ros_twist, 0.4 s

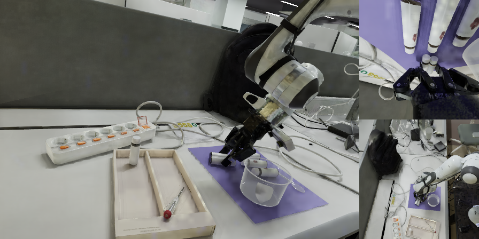R 521 -117 18, 20 46 -87, -92 40 0, 45. Camera 78 330 350, 80 -48 -36, -45 -88 18

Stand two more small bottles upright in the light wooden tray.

twist: {linear: {x: -0.003, y: 0.024, z: 0.130}, angular: {x: -0.13, y: -0.01, z: 0.02}}
gripper: {position: 0.005}
